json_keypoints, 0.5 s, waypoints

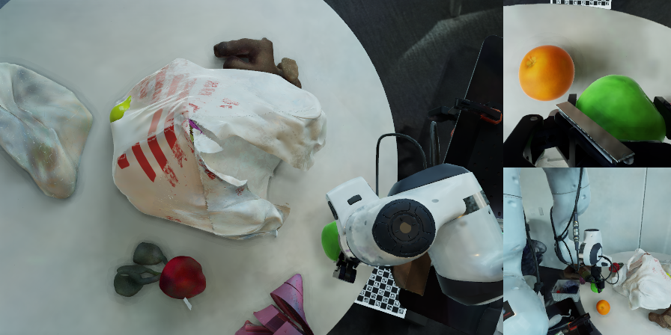R 326 263 116, 1 2 -100, -10 100 2, 75. Camera 472 361 1045, 7 -16 -98, -91 -41 0
{"arm": {"points": [324.7, 260.8, 235.9, 330.1, 215.4, 115.2, 321.0, 310.3, 116.8]}}

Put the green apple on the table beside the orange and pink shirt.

{"arm": {"points": [313.6, 282.7, 180.6, 318.6, 256.4, 60.4, 311.2, 311.6, 60.9]}}
